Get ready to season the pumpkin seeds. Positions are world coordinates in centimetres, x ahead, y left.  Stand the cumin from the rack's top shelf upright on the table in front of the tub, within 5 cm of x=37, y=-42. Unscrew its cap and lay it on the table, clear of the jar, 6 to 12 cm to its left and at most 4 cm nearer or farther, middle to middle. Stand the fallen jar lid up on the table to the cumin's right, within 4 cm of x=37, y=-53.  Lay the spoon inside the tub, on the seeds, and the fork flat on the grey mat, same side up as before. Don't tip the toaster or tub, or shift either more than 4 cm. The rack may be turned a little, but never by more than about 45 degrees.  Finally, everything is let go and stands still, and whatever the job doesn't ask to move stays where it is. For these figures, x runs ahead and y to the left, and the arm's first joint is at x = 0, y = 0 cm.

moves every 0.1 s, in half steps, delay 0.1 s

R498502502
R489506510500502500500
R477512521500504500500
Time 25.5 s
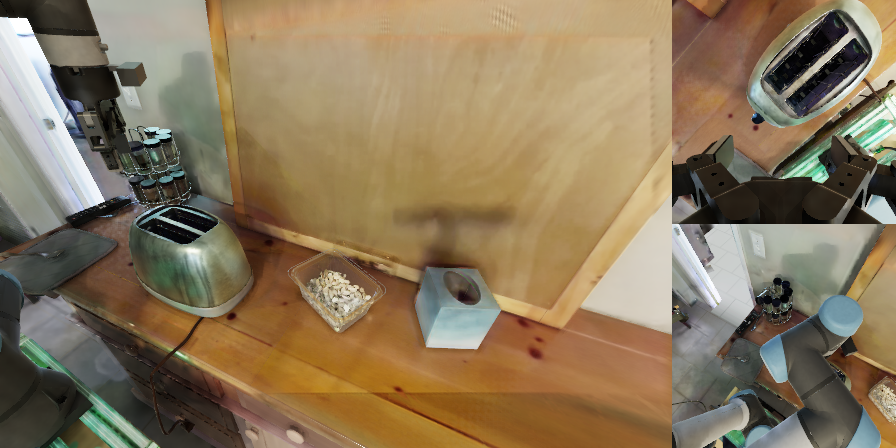C535 R396559375499600500540500408085

R461520536500508500500
R441530551500512500500
R422538564498514500500
R399546571498518500500
R379554576498520500500
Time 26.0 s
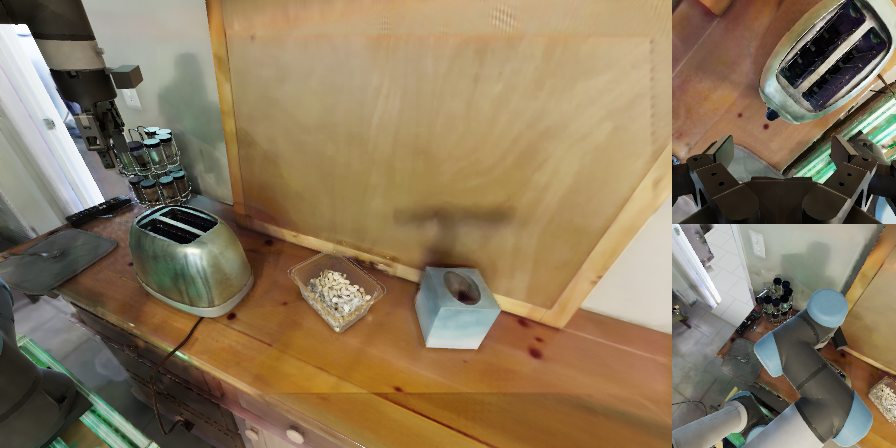C535 R390562381500600501536501407085

R357560577498522500500
R339566573498524500500
R321570566498524500500
R308574556498526500500
R298574543498526500500
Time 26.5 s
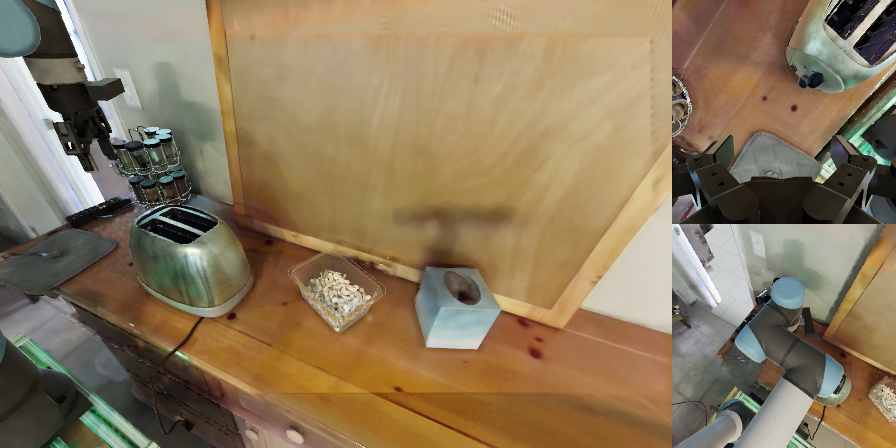C535 R372569392500600500526500403085

R292576528498526500500
R292574511498526500500
R295574495498524500500
R303570482498522500500
R318566471500522500500
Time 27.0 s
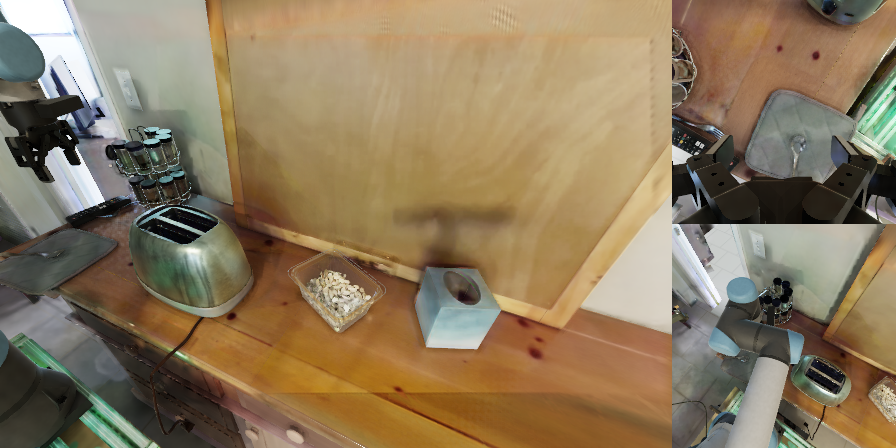C535 R341579397500600500512500401085

R337560465500518500500
R361552461500516500500
R388544463498514500500
R419534471498510500500
R449524479498506500500
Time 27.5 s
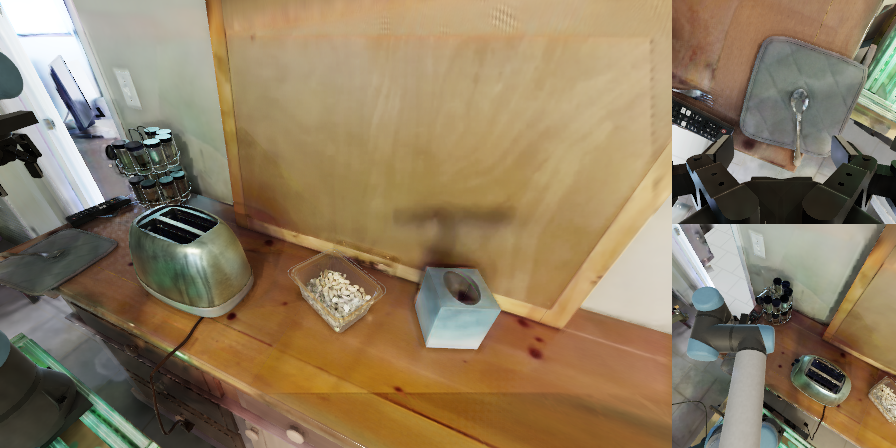C535 R315588393500600501502501400085

R470516486
R484512490
R493508493
R497508494
R497506496
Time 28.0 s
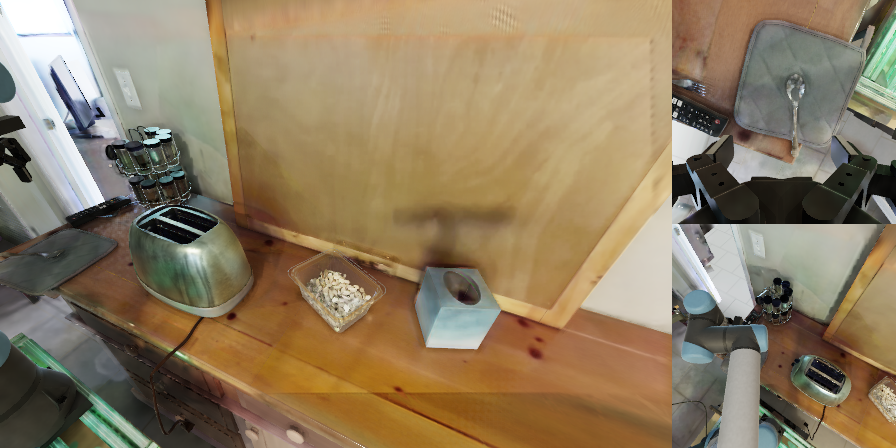C535 R310590391500600501500501400085

R500506498
hold
hold
hold
hold
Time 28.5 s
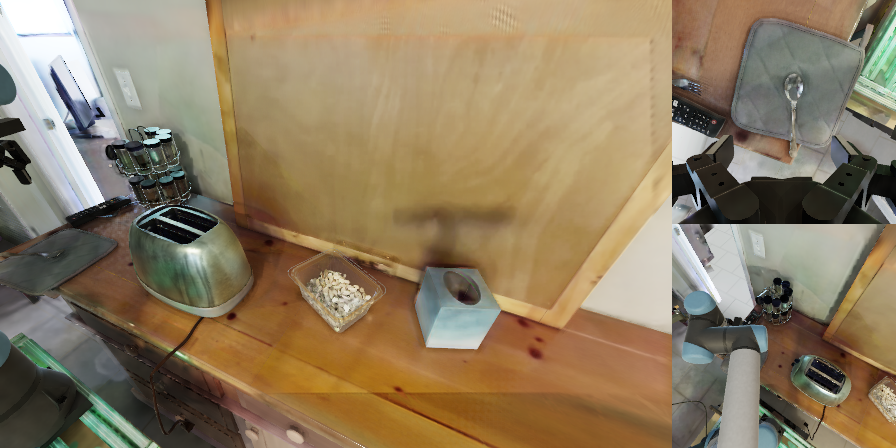C535 R310591391500600500500500400085

hold
R496516501
R488560500
R477618491
R469666478
R467684466500498500500
R471662464
R479616469
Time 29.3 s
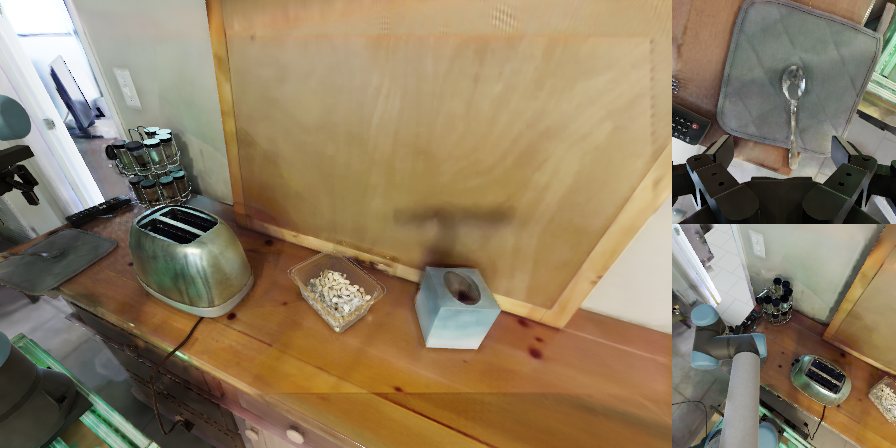C535 R307608389500600500500500400085

R487570478
R494538487
R497518492
R497508496
R498504498
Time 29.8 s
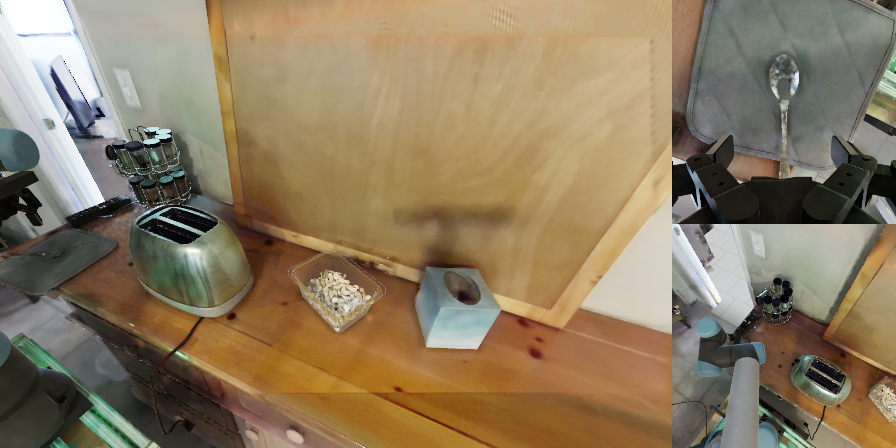C535 R305619386500600500501500400085

hold
hold
hold
hold
R500510500500500500460
R500522500500500500460
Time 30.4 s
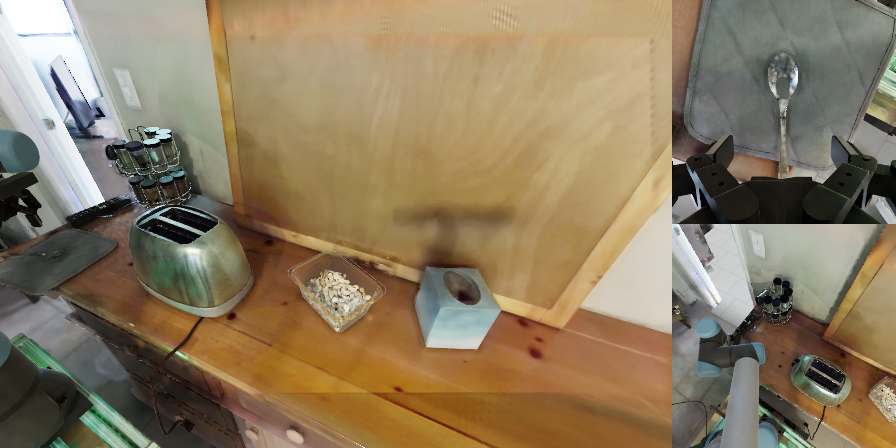C535 R304620386500600500501500400085

R502534500500500500460
R502542500
R502546500500500500460
R502544500500500500465
R500542500500500500479
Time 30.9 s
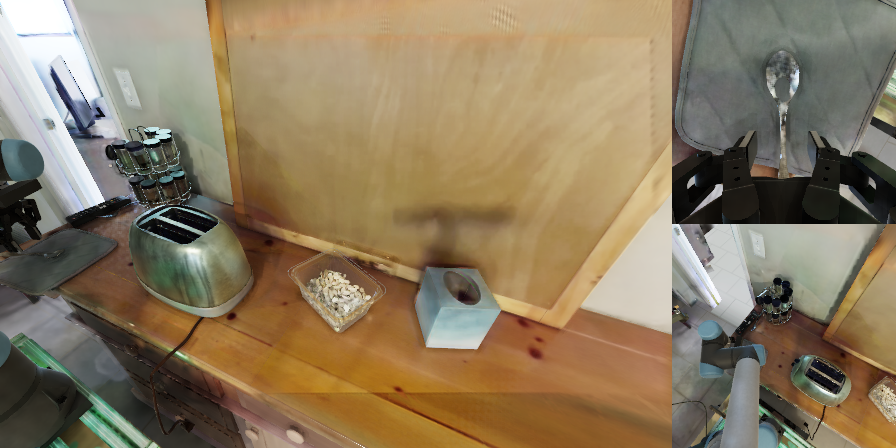C535 R304625386500600500501500400045

R500538500500500500479
R500534500500500500489
R502528500
R502522500
R502514500500500500476
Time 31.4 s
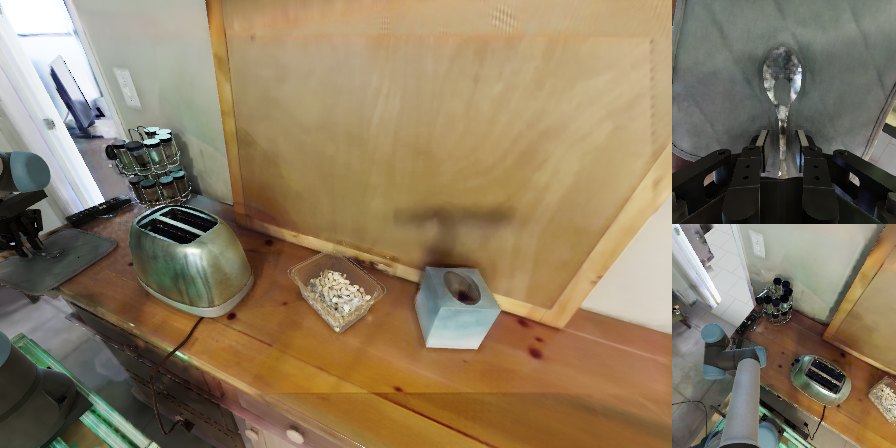C535 R304630386500600500501500400024

R500508502500500500476
R500504502500500500476
hold
R502502500500500500488
R502502500500500500493
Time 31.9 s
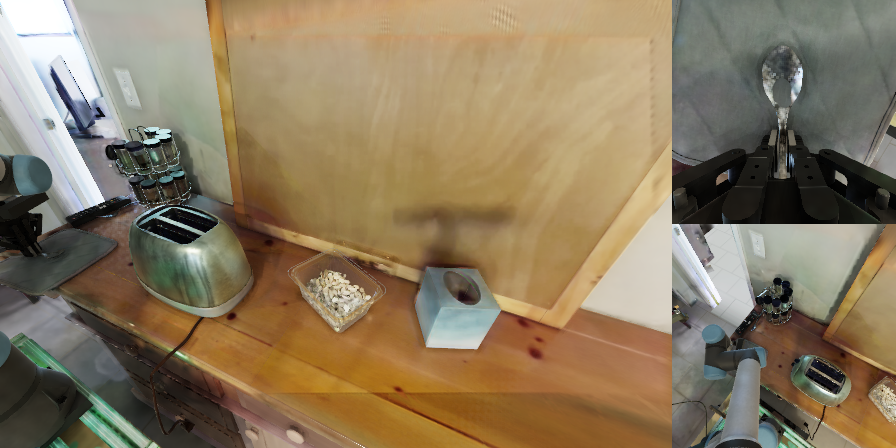C535 R304632386500600500501500400007

R502500500500500500493
R502500500500500500493
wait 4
R500488500
R500476500
R500464500
R500454500
R500448502
R500458502
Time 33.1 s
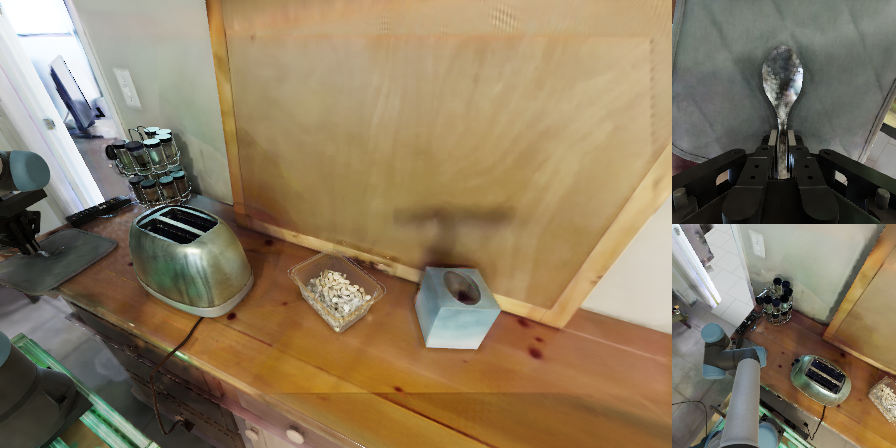C535 R305629386500600499501500400007

R500468502
R500478502
R501486504
R501490504
R501492504
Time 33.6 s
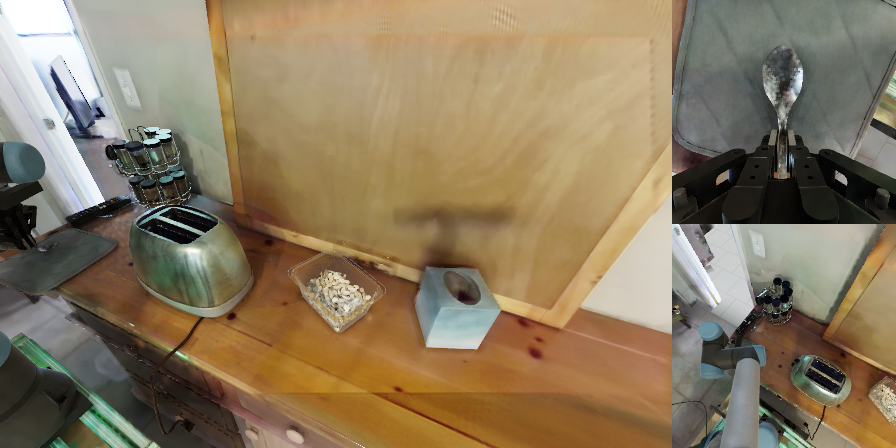C535 R305625385500600499501499400007

R500494502
hold
hold
hold
hold
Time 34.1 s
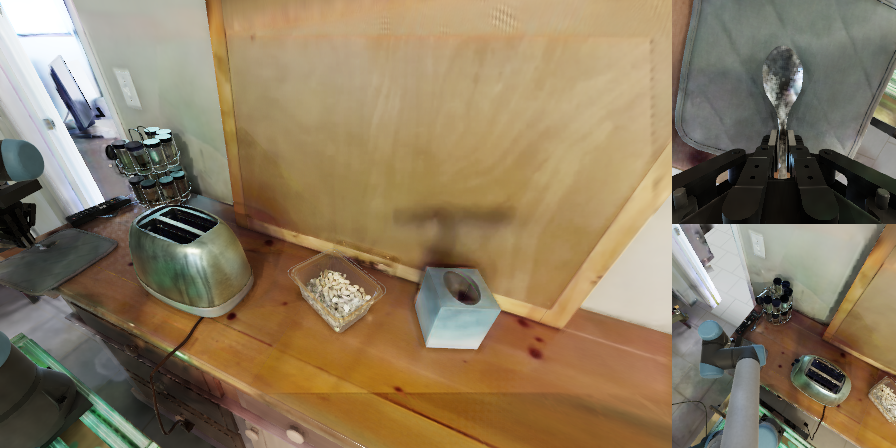C535 R305624386500600500501500400007

hold
R505500507
R524494527500506500493
R554484555500514500493
R595472585500526500493
R640460615500536500493
R689448635498548500493
R737438644498556500493
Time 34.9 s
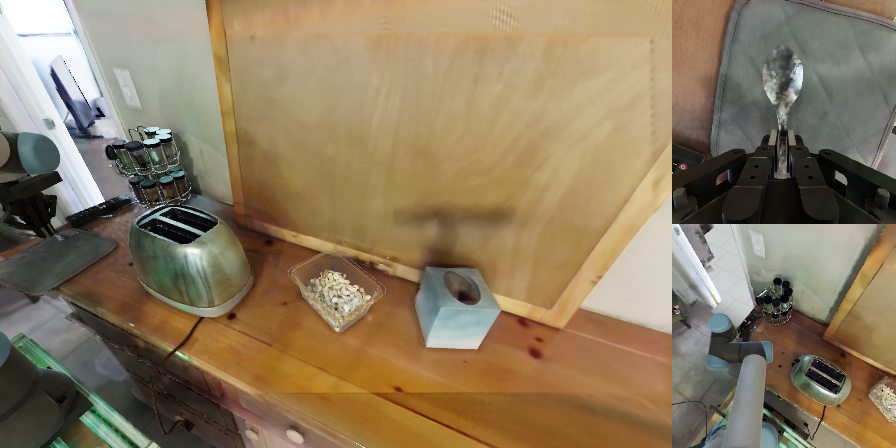C535 R315621395500600501491501400007

R696450612498546500493
R731444604498550500493
R768438591500554500493
R719450566500544500493
R762442554500550500493
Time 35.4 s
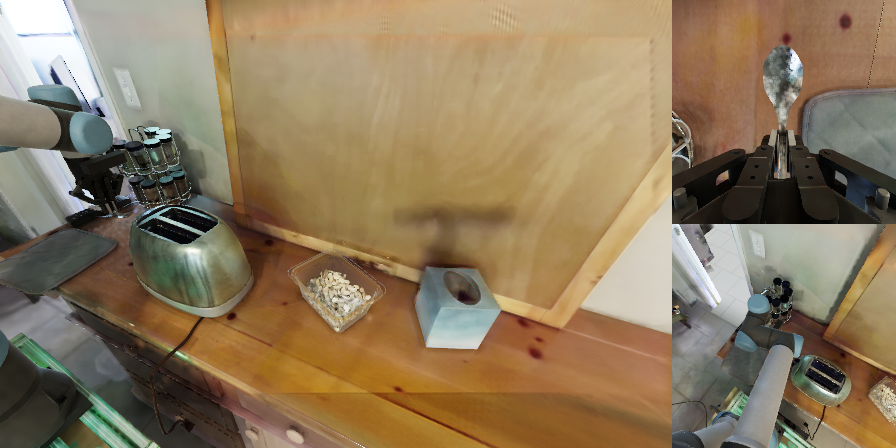C535 R348612414500600500465500406007

R696458531500538500493
R741448516498546500493
R780440496498552500493
R731450491498544500493
R760442467500548500493
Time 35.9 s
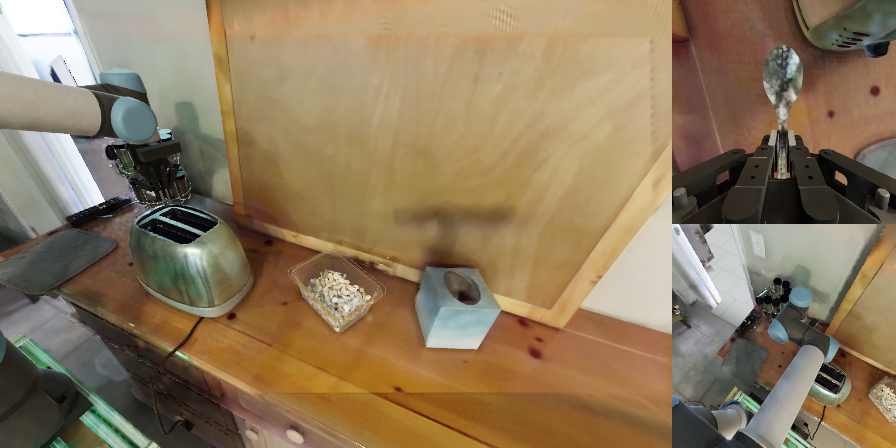C535 R380605419500600500446500416007

R770440441500550500493
R715452447500540500493
R724450428500542500493
R714452413500542500493
R707452404500542500493
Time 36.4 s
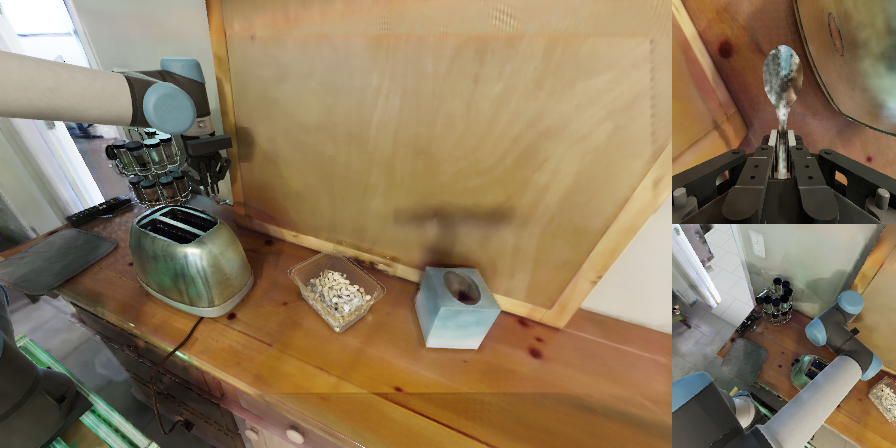C535 R421595412500600501426501433007

R682458405498538502493
R638468422498528502493
R591480447498518502493
R552490468500510500493
R526496484
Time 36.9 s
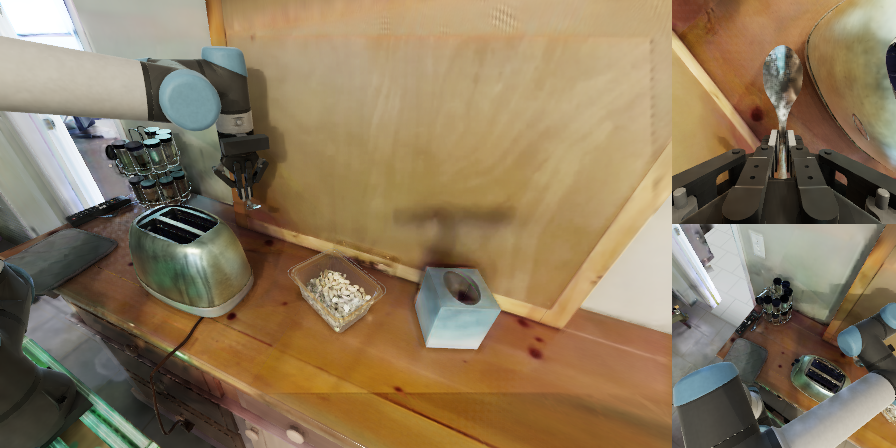C535 R445589400500600500415500447007

R513500492
R506502497
hold
hold
hold
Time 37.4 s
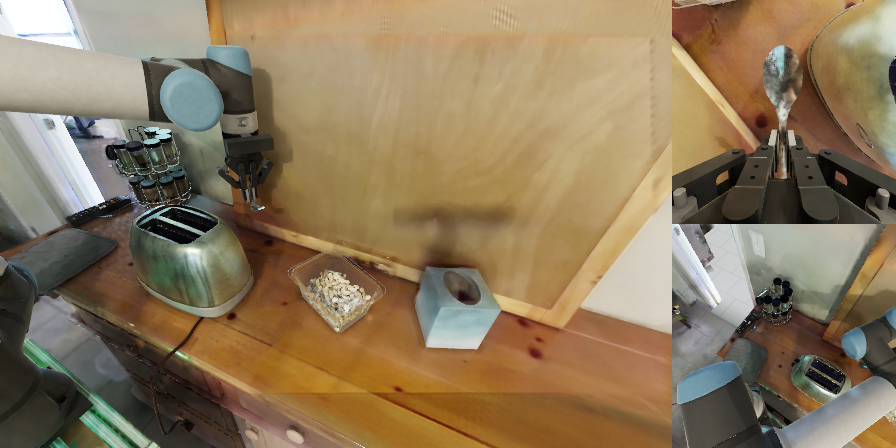C535 R448589398500600501415501448007

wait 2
R527508488498506502493
R595526456498518502493
R686550403498536502493
R675546408500532500493
R734566356500546500493
R681550381500534500493
R715566334500544500493
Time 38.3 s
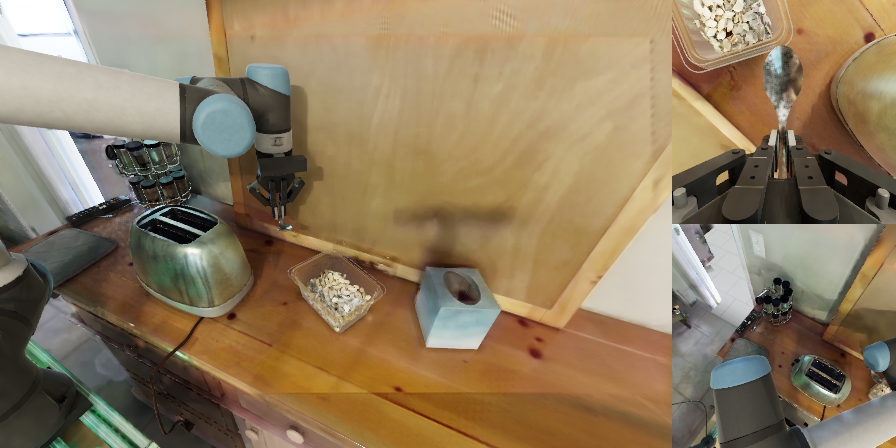C535 R470595387499600500408499461007

R661550368500534500493
R671558338500538498493
R645552352500532498493
R607540386500524498493
R570526421500516500493
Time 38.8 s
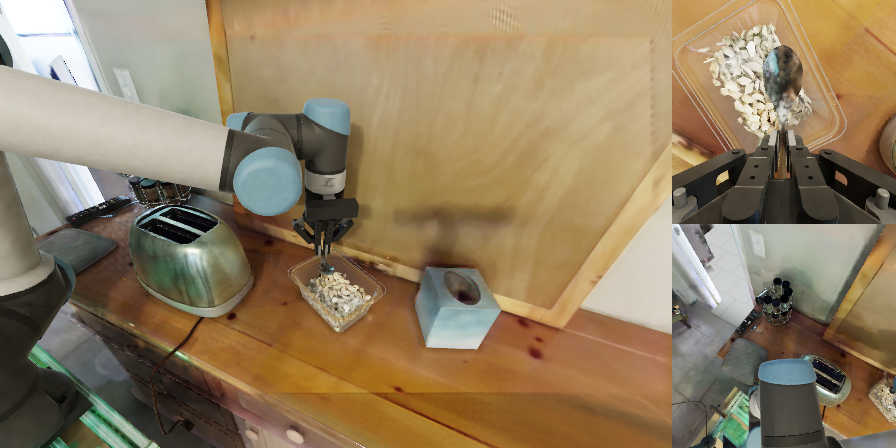C535 R496604365500600500402500480007

R538512456500508500493
R519504479
R511500490
R506498497
R504498499
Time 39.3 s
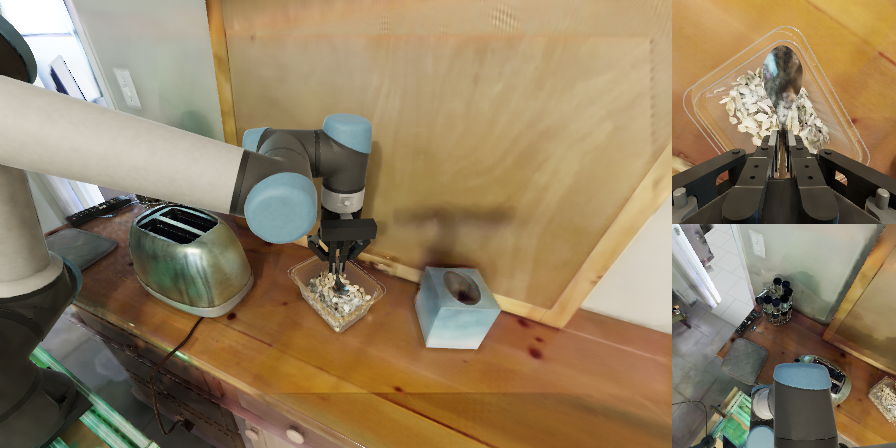C535 R502607357499600500401499485007

hold
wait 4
R500536502
R500604502500498500493
R498636502
R496622503
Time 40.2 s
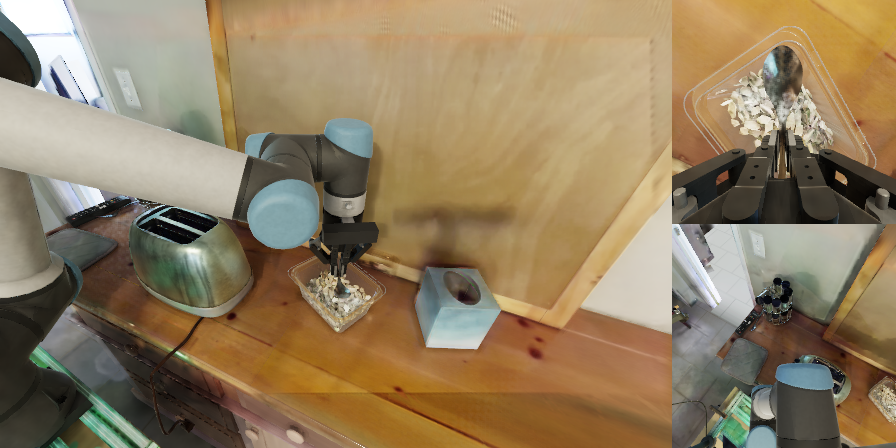C535 R503608357500600500401500485007

R496588503
R494552501
R496528501
R496516501
R496510501
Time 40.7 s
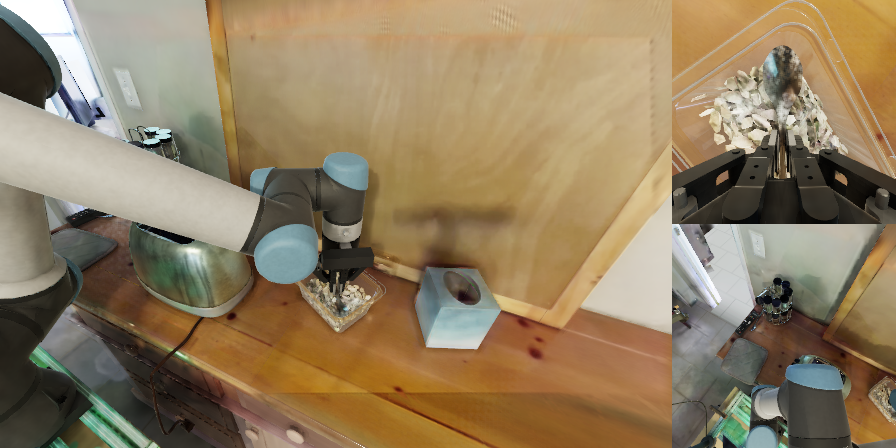C535 R503622357500600500401500484007

R496506501
R496504501
hold
hold
R498500500500498500521
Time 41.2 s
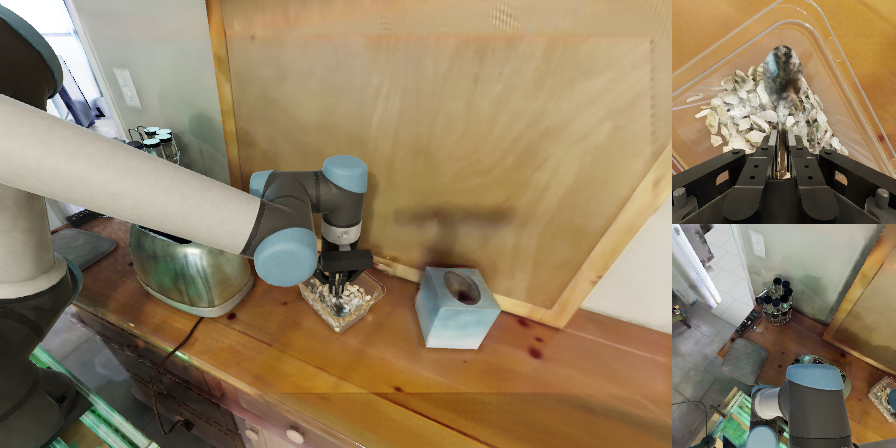C535 R503624357500600500401500484007

R498498500500498500521
R498498500500498500521
R498498500500498500521
R498486500500500500513
R500472500
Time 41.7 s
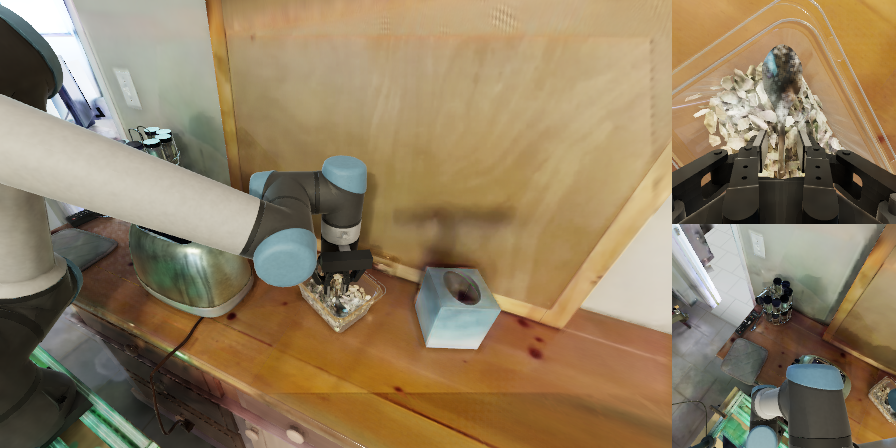C535 R503624357500600500401500483028

R500460500
R502450502
R504444501
R504442501
R504440501
